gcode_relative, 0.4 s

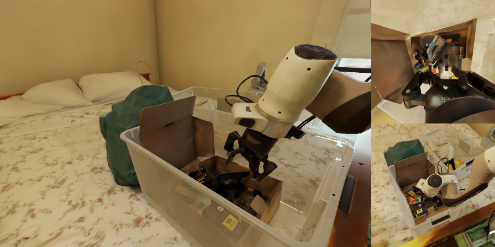R 380 398 95, 33 2 -95, -94 6 -32, 67. Camera 168 783 441, 68 -60 -42, -66 -75 -1

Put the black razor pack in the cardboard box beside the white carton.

G91 G1 X42.4 Y24.4 Z-1.3 A4.0 B1.0 C15.9 S86.6
